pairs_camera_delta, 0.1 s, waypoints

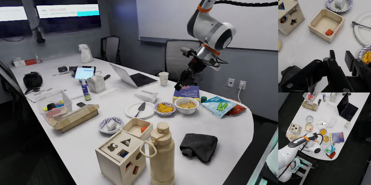R 193 -26 797, -59 75 29, 2 -34 94, 26. Camera 592, -9 -90 -43

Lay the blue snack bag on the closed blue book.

position x=+60 y=-18 z=+2 rotation rx=-6.1 ry=+7.1 rz=+13.7 grip=+1
